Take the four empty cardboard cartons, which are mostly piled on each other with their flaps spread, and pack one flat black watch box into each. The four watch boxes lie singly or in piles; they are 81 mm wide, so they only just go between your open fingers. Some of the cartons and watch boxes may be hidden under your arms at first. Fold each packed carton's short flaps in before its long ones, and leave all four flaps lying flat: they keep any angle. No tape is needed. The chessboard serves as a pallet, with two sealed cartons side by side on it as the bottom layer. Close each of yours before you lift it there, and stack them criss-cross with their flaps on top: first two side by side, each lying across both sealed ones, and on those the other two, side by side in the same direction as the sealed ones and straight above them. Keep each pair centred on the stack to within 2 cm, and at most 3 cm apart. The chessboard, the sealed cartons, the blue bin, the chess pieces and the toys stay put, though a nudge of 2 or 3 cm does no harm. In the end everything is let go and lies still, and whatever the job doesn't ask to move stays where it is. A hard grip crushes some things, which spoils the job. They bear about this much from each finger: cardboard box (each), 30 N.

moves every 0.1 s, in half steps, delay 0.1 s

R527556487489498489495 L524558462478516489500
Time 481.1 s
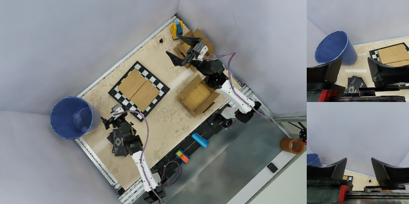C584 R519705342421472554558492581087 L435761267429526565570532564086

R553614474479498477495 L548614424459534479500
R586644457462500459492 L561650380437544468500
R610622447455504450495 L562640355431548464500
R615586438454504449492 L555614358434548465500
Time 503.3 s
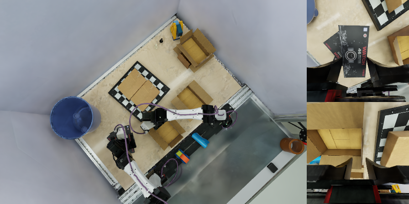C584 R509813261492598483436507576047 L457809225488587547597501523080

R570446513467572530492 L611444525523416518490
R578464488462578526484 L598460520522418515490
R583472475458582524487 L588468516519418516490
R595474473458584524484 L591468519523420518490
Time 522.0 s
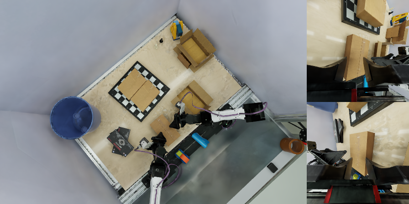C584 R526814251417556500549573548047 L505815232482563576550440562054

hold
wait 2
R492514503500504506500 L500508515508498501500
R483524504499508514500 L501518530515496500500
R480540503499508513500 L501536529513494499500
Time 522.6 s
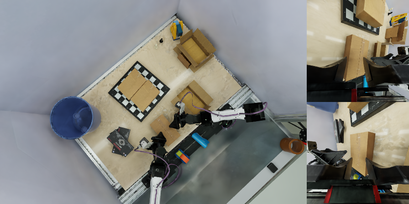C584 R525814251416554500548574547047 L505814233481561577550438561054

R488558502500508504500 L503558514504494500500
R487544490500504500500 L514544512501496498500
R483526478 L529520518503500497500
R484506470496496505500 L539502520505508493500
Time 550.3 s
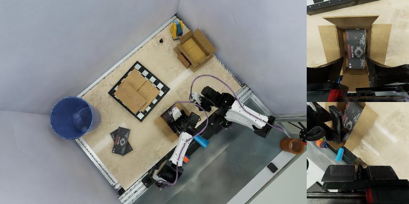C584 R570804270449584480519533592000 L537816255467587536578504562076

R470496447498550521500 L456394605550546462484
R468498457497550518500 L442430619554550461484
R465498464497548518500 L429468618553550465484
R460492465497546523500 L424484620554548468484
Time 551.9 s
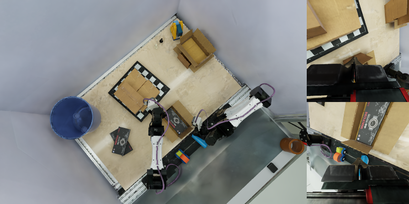C584 R561812234431573499542541581000 L511813277508574567585459535000

R481490499500506511500 L506492513
R481490499500506511500 L504492512
R484490498501506509500 L504490510
R490494498500504506500 L504486510
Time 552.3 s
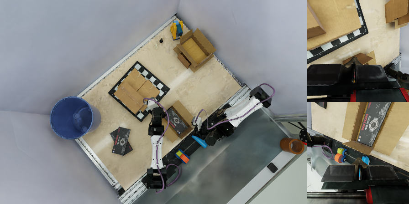C584 R560812234429571500542543580000 L511814277508574567585459535000

R496496499 L503486510
R498496499 L503490508
L503494503
hold
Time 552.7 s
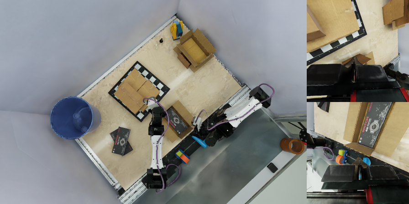C584 R559811234428569501543543579000 L511812278508572569585459533000

L503502497
L503502497
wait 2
R474506496497490501500 L510504476504496500500
R447512494496480505500 L520508454506492500500
R431518516496482505500 L537512435507492499500
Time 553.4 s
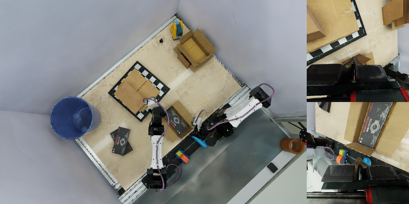C584 R558811234427569500542545579000 L512813278508572569585458533000

R430520535499484504500 L547504431509492499500
R441522539498488506500 L546510445510494497500
R448528538497492507500 L539526457507496499500
R467542523500494504500 L523542470
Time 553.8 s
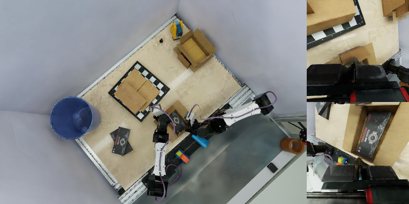C584 R548815242427568500543546578000 L520815268509571570585458531000

R481546514501498503500 L511548478501498498500
R491538501499496502500 L501544487
R496534499500496500500 L497542492498496499500
R512528498501490492500 L493546474488498502500
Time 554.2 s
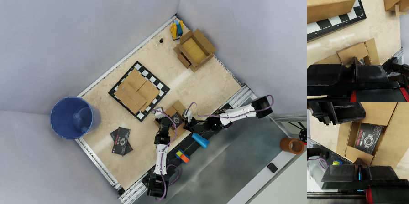C584 R546822245427568502543545578000 L522821265510570571585457530000

R531534497504484480500 L492550456480498503500
R553506519503476475500 L487512419478502500500
R572480540500470472500 L483482386478508500500
R579472560496468483500 L475476346485516494500
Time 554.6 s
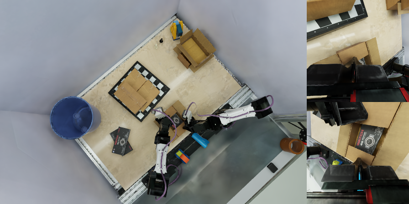C584 R547822246428569499541544580000 L522822263511571569585458530000

R569468560490466498500 L471472335497522486500
R558478549486464507500 L457482349511522483500
R555494539486462507500 L456490368522522483500
R542498534490462513500 L468524412525520486500
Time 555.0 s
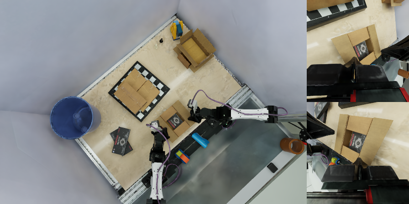C584 R555814261425566496538548579000 L516813242519566573585451522000

R525488536494462521500 L481558445526516489500
R513512538498466527500 L500590468513514490500
R505536541501472530500 L506594479504510489500
R504566517497476525500 L507564488501506492500
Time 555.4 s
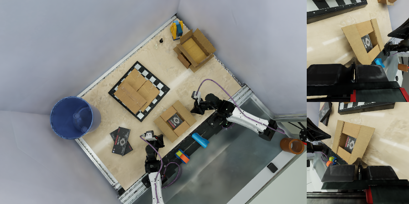C584 R559815273421561493532551580000 L511822232526558577582445514000

R497570501494480521500 L502540494502502494500
R497548486494484515500 L499520493501500498500
R498530484493490508500 L497510492500498500500
R495504491496492509500 L498512488
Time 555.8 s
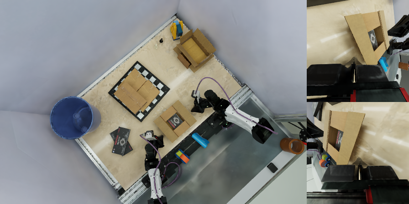C584 R562830273422561486531557576000 L512829231528560575581443515000

R493492497498492510500 L499512487
R494492493496492509500 L499512487
R495492491497492507500 L499512487
R495492491496492509500 L499512487
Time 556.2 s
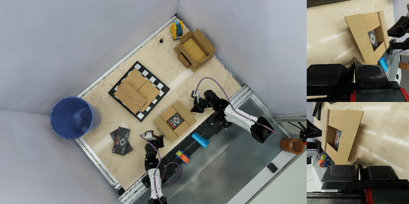C584 R562831274422561486531557577000 L512829231528560575581443514000

R495492491496492509500 L499512487
R497492492497494507500 L497512490
R499494493498494506500 L498508495
R499498493 L497504497
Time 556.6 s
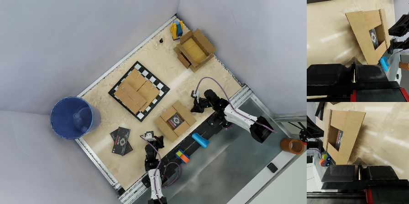C584 R562830273420558484527558577000 L512830230528560575581443515000

hold
hold
hold
hold
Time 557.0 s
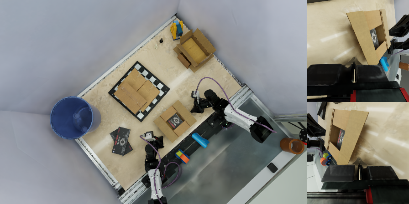C584 R562830272420557482525559577000 L512830230528560575581443516000

hold
R475502503502508501500 L512496530506496500500
R448502507505516504500 L522490563513492501500
R456508491501512496500 L532502549503496499500
R474512483496510490500 L536510529493500497500
R494492487493512486500 L524478516494498500500
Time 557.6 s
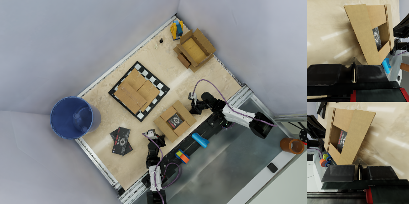C584 R558832269421558481525559577000 L515835231528564572581444518000

R500500500500500500505 L500500500500500500500
R500500500500500500505 L500500500
R499502504500500500505 L493506497
R496498500502500501505
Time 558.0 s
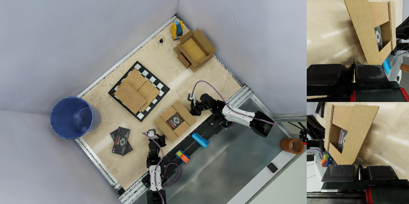C584 R558832268422559480526560576000 L515835231526565571581445521000

R497498501501500503505 L504498501
R496496500501500503505 L504498501
R497496503501500503505 L504498501
R497496501502500501505
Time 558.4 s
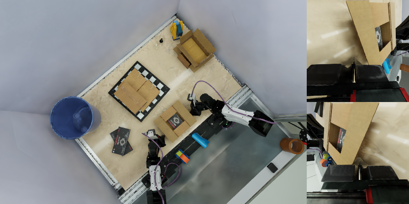C584 R558833268422560480527560575000 L515835231527565571581445520000

R497496501502500501505
R485488511506504507500 L509478521512504498500
R475480525512508513500 L516456541522508498500
R483484517507508505500 L518466535513504499500
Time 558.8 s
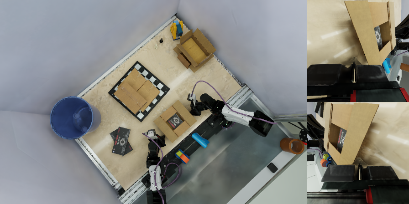C584 R557832268422559480526560576000 L515835231527564572581444519000

R496494505500508494500 L521480523500500500500
R505484493494508487500 L522474511492500499500
R510472487493508484500 L516464502487498499500
R498440495496510490500 L510440508491494501500
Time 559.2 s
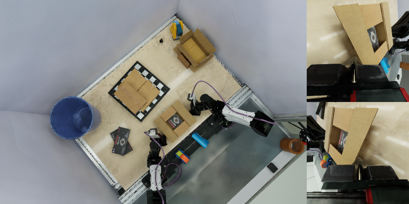C584 R557831268421559482527559576000 L518833233530563572582444515000

R488422502499512493500 L507418514496492500500
R464416503501514498500 L519412533500490500500
R449418499503516503500 L528414548504488500500
R435434485502516505500 L542426562508490497500
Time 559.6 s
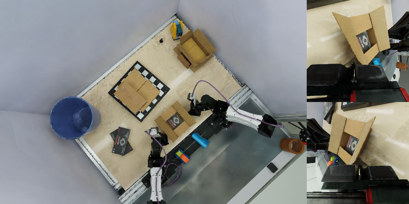C584 R553818267419557484526558577000 L520821236529562573582444515000

R426442481503516510500 L549432571512490496500
R422468473502514512500 L555458574513490494500
R419484470501512513500 L562472576515492495500
R433508473500510511500 L555498561513496494500
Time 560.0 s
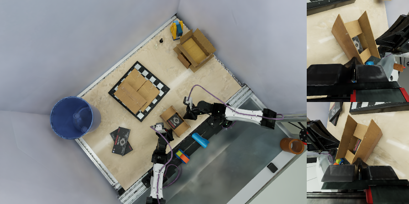C584 R545814260419556483524558578000 L528816243529561574582444514000

R449522477501506509500 L543514548510498496500
R469518492501506509500 L527510535510498496500
R486520499500504504500 L517506522510498497500
R491518505501506503500 L509504514508496497500
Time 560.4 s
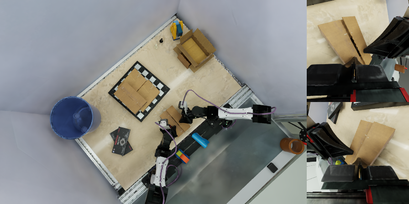C584 R540819255420556481522559578000 L533821248531561573582444512000

R493520506501506503500 L506514507
R506524502500502494500 L505522493496500500500
R518526499499498487500 L504528480486502503500
R529502507494504483500 L476512473481488505500
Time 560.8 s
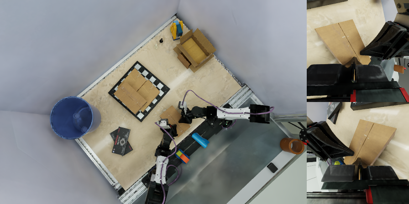C584 R539821255419555481522559578000 L534821249532557576581442510000

R538482517488510480500 L449494471478474506500
R531472540471538480525 L424486480480432507519
R512462563457568485525 L408476498487396506519
R500466565453572488536 L417474508493382506537
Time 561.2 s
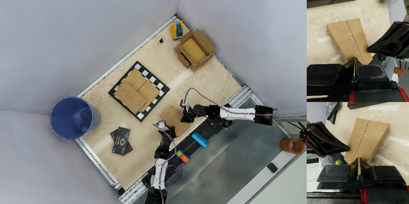C584 R543819258420558483530563572015 L529821246521562575580445523009

R499472558457568489519 L429476504495382507521
R495474545470550494519 L446470506498398506529
R491474533481534499507 L456468508500410504515
R489478522491520501500 L476472512501438503516
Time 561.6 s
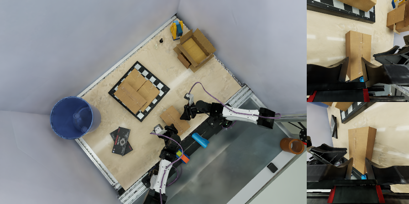C584 R543816264420559493549573548045 L524818247485566574562448559047

R489480517499512502500 L493474512504462501506
R490480515501508503500 L494480509504478501500
R490482515504508501500 L493484506503486503500
R490482515502508501500 L492484503503490503500
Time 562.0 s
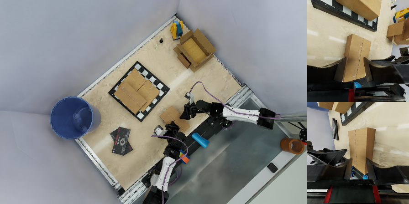C584 R543816265419559494550574545047 L524816249474566570551447568057

R490482515502508501500 L492484503504490506500
R491484516502508501500 L491482505504492506500
R492488514502508501500 L491482505504492506500
R498496510501506498500 L494484504503494503500
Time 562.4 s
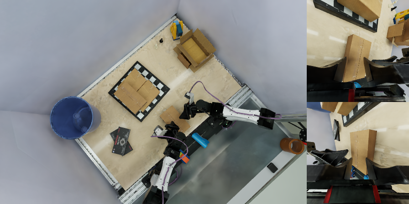C584 R542814266419558495550574545047 L523816249473566570550447569057

R501500507 L497490503503496503500
hold
hold
hold
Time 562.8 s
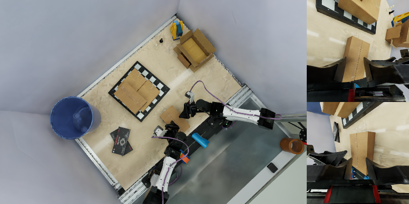C584 R542814267419559497552573544047 L523814250470564570549447569057

hold
hold
R490514504501504509500 L502522505504496495500
R480530512502510516500 L504544512507494492500
R481548510503512514500 L506556513507494494500
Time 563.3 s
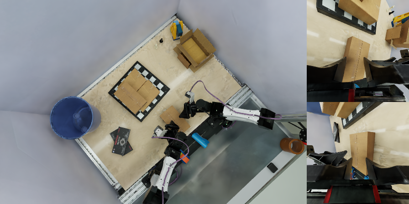C584 R542814267418558498551574544047 L523815250470564571548446569057

R490562503501510507500 L505560509503496497500
R480536490500504504500 L518536514502498494500
R470514477500500506500 L530518521503500493500
R474496464498492510500 L538500524506504490500
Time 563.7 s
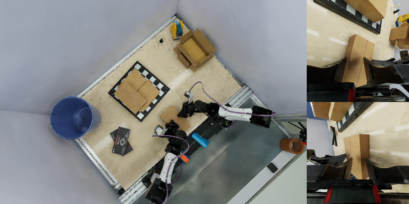C584 R540823268419559502554574540047 L524823251469565569547447571057

R479482461495486513500 L546480531513508484500
R484476464495484513500 L542472530514508482500
R487476462494482510500 L540468529514506482500
R493470463493478508500 L536464529510506485500
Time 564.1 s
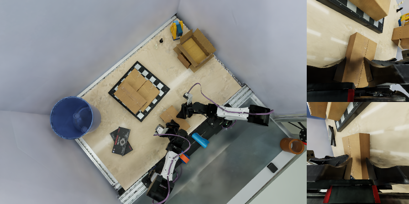C584 R539824267420560503555572541048 L525825251467566568547449572058

R501466464491474505500 L532458532509506488500
R513452473490468503500 L531446540504504489500
R522438483487466501500 L530434549502504490500
R521406506486466503500 L533406569502502490500
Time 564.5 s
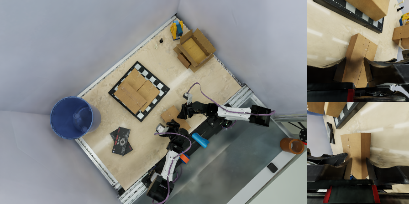C584 R541822267422562499556571542048 L525822252467567566548452573058

R522386520486464503500 L530386581500500489500
R511364537488466508500 L532372597503502488500
R502354544490468513500 L536366605506504485500
R471370555493470517500 L519380620509510482500
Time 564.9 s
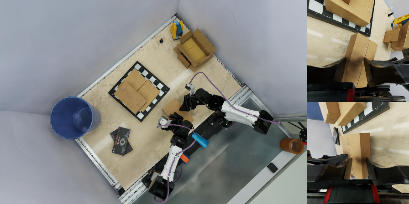C584 R542805280422562498556572542048 L528805264465567566547452574058

R444392566495470517500 L503392633512512481500
R407432566493470517500 L469420643518512481500
R382456565495470517500 L450438648523512481500
R375484549490470513500 L434462639522512483500
